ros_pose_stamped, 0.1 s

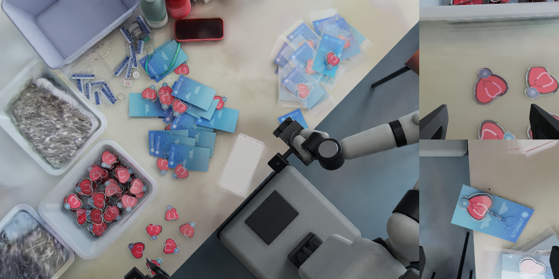R 307 -183 178, 0 -1 -100, 100 0 0, 89. L 365 402 139, 69 -2 -73, -3 -100 -1, 60. Camera 424 63 1536, 5 -6 -100, -71 -70 0
right_pose: {position: {x: 0.3069, y: -0.1826, z: 0.1783}, orientation: {x: 0.706, y: 0.708, z: -0.005, w: 0.002}}
right_gripper: {position: 0.0893}
left_pose: {position: {x: 0.3650, y: 0.4018, z: 0.1386}, orientation: {x: 0.929, y: -0.016, z: 0.369, w: 0.003}}
left_gripper: {position: 0.0598}

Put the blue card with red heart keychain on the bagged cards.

right_pose: {position: {x: 0.3065, y: -0.1847, z: 0.1761}, orientation: {x: 0.692, y: 0.722, z: -0.004, w: 0.006}}
right_gripper: {position: 0.0899}
left_pose: {position: {x: 0.3643, y: 0.4020, z: 0.1381}, orientation: {x: 0.930, y: -0.015, z: 0.367, w: 0.006}}
left_gripper: {position: 0.0606}
